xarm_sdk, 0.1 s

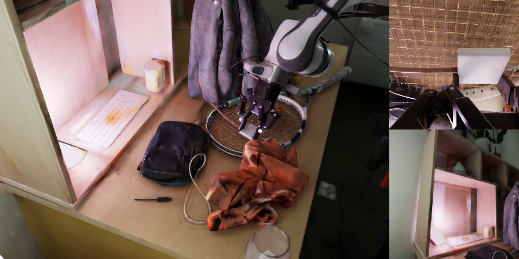R 543 -125 42, 33 39 -86, -74 67 2, 51. Camera 648 722 761, 5 -76 -65, -100 -7 0
arm.set_servo_cartesian([542.8, -124.8, 41.7, 178.8, 30.4, -132.6])
arm.set_gripper_position(502)

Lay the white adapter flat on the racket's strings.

arm.set_servo_cartesian([556.5, -141.9, 30.4, 180.2, 31.3, -133.0])
arm.set_gripper_position(105)
